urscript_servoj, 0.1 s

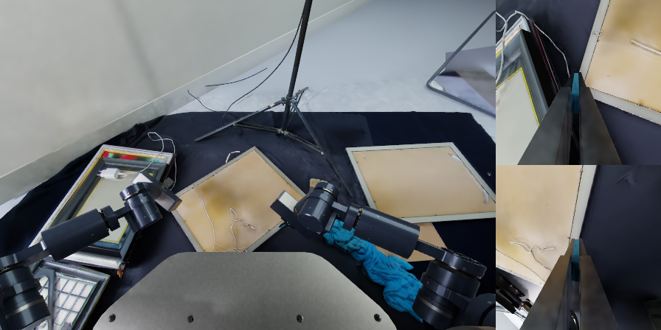R joints 130 -93 20 59 39 -65 -85, 480 -132 92, 11 23 -97, -60 -76 -25, 0. L joints -106 -83 144 -69 9 57 -21, 616 301 96, 50 1 -87, -53 -79 -32, 0. Torso joints 18. Base. Camera 152 -1 904, 59 -1 -81, 0 -100 1
servoj([2.2726, -1.6169, 0.3406, 1.0218, 0.6845, -1.1297, -1.4864]) # right
rq_move(255) # right
servoj([-1.8521, -1.4540, 2.5110, -1.2111, 0.1634, 0.9918, -0.3699]) # left
rq_move(255) # left
set_torso([0.018])
set_base([0.000, 0.000, 0.0000])

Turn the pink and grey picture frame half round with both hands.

servoj([2.2616, -1.6306, 0.3463, 0.9851, 0.6936, -1.1052, -1.4692]) # right
servoj([-1.8521, -1.4556, 2.5096, -1.1640, 0.1879, 0.9248, -0.3569]) # left
set_base([0.000, 0.000, -0.0005])
